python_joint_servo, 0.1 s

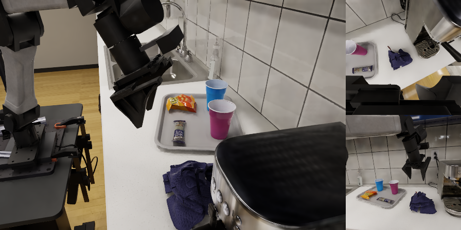R joints -41 111 117 -69 -6 -14, 326 -273 256, 42 -22 -88, -43 -90 2, 74. Camera 269 -740 524, 22 84 -50, 97 -26 0
arm.servo_j([-0.713, 1.929, 2.047, -1.202, -0.107, -0.249])
arm.gripper.move(0.074)

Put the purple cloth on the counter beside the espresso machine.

arm.servo_j([-0.715, 1.898, 2.031, -1.212, -0.130, -0.278])
